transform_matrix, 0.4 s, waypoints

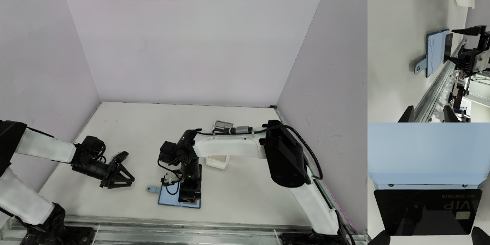R 170 -19 37, -2 -11 -99, 100 -7 -1, 84. L 180 217 65, -7 -88 -47, -3 -47 88, 31. Camera -183 19 664, 76 0 -65, 2 -100 2
right matrix: 0.066 0.998 -0.016 0.170 0.991 -0.067 -0.113 -0.019 -0.114 -0.009 -0.993 0.037; gripper: 0.084
left matrix: 0.997 -0.029 -0.069 0.180 -0.075 -0.468 -0.880 0.217 -0.007 0.883 -0.469 0.065; gripper: 0.031

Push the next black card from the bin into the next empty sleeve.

right matrix: 0.083 0.996 -0.014 0.171 0.989 -0.084 -0.119 -0.018 -0.120 -0.004 -0.993 0.042; gripper: 0.074
left matrix: 0.997 -0.028 -0.071 0.180 -0.076 -0.466 -0.881 0.217 -0.008 0.884 -0.467 0.065; gripper: 0.032
